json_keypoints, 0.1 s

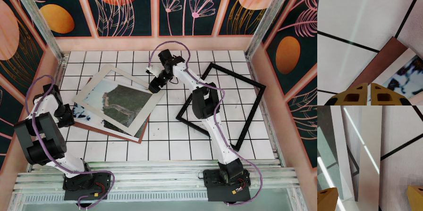R 492 6 28, 9 50 -86, 87 -47 -18, 73. L 263 413 55, 8 4 -100, 93 35 9, 0. Camera -165 1 948, 50 -1 -87, -2 -100 0
{"right": {"points": [481.4, -53.7, 131.0, 452.1, 28.0, 36.0, 532.7, -15.5, 19.4]}, "left": {"points": [253.6, 408.6, 174.3, 272.6, 416.7, 55.7, 253.9, 409.7, 53.9]}}

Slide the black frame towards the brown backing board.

{"right": {"points": [477.0, -48.7, 120.9, 441.5, 29.7, 25.4, 522.0, -11.5, 6.3]}, "left": {"points": [248.2, 411.3, 156.6, 257.5, 415.2, 36.6, 239.4, 406.6, 36.6]}}
